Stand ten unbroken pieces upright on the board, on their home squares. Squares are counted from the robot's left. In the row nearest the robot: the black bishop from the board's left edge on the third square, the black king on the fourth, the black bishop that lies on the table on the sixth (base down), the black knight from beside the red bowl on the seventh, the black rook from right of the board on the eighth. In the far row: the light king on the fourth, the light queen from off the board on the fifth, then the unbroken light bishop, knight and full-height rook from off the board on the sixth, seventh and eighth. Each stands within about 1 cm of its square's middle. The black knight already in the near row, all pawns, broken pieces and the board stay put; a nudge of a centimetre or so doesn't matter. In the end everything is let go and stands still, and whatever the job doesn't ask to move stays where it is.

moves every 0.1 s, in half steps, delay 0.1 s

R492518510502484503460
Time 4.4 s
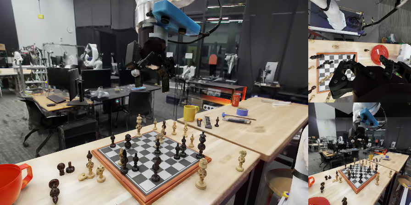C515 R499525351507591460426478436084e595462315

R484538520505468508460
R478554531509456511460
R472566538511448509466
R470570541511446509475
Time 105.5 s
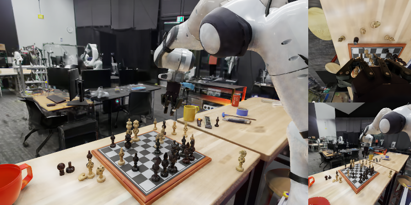C515 R525574462489599491565500424039e550480353

R594516519510498486500
R593522518508498487500
R591526519507498486500
R585540516507498486500
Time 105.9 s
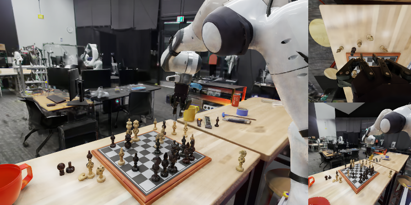C515 R537576467493600496565501424039e552479354

R574548514506498487500
R557548510504498488500
R542550506502498489500
R527550504503498491500e492512513
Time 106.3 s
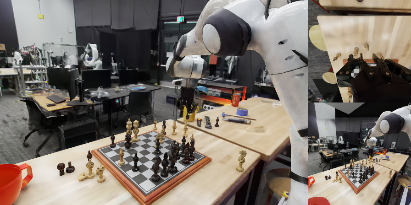C515 R546581469496600499565501424039e552480355

R518548502502498492500e492512513
R516544502500498493500
R514536500500498493500
R514532500
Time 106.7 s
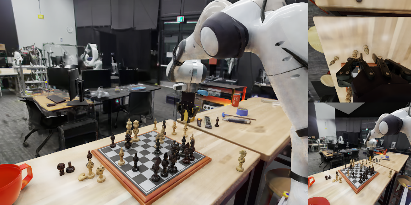C515 R547586469498600499565501424039e551481357

R512530500
R509530499
R509532499
R507528500
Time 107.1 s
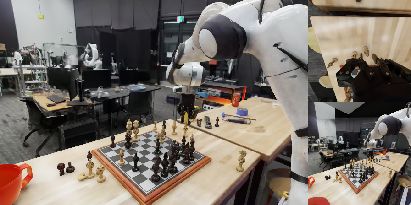C515 R548589469499600500566500424039e551482357

R507522500
R506516501
R506514501
R506512501
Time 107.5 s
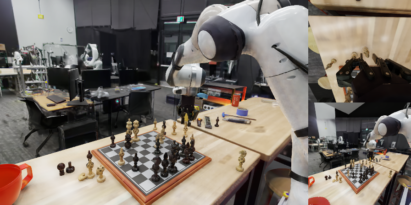C515 R548590469500600500566500425039e550482358

R506512501
R504512499
R503510501
R500506500
hold
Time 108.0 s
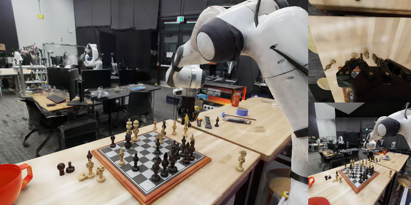C515 R549592469500600500566499425039e550483358

hold
hold
R500496500
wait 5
R500496500501500502461
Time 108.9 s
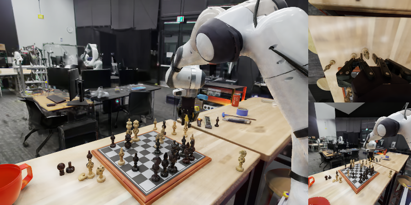C515 R549592469501600500566499425039e549483358

R500496500501500502461
R500496500499502503463
R501496497498502501473
R501498497498500501482
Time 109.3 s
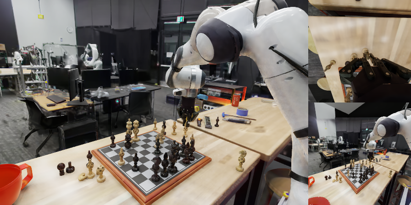C515 R549592470500600500566500424015e549483358

R498498497498500501485
R498498497498500501485
R498498497498500501485
R498498497
R499500496
R499500496
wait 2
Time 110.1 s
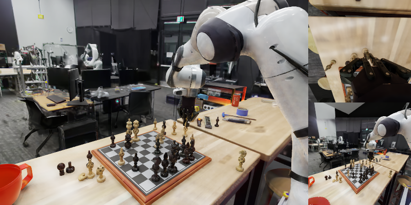C515 R549592470500600500566500424015e550483358

hold
R500456500
R500412500
R500382500
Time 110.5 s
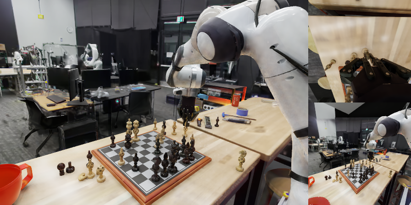C515 R548590469499600499566500425015e551482358

R499370498
R485382491
R470400484501502494490
R449430476500504493490e521476470
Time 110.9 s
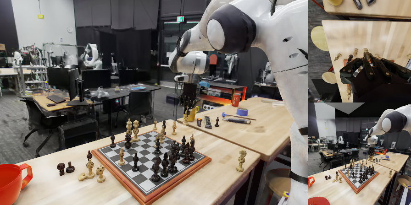C515 R547572470496600499567502425015e555477354

R431452471501504490490e508484473
R420476469501504490490
R413490469502502492490
R411500467502502492490
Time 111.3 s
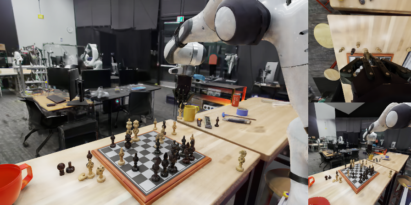C515 R537564466496600499566502425015e558475351

R413504469502504492490
R414504471502504492490
R416504474502504492490
R414504475503504491490
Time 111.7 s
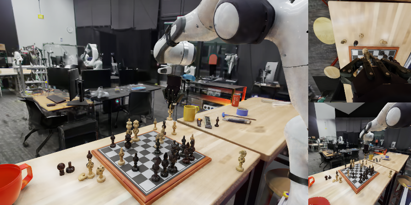C515 R521565460496600498567501425015e555475348

R415506477503504491490
R414508478503504491490e468516495
R412510479503504491490e466520499
R413516481504504488490
